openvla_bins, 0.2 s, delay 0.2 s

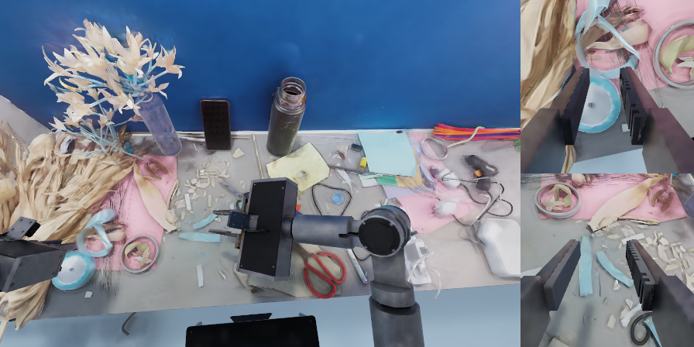R -91 102 470, -79 8 61, 15 -94 31, 33. L -403 145 453, -6 19 98, 97 24 1, 21. Camera 622, 6 -44 -90

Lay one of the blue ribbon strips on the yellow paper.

128 128 128 128 128 128 87 124 128 124 131 123 110 55
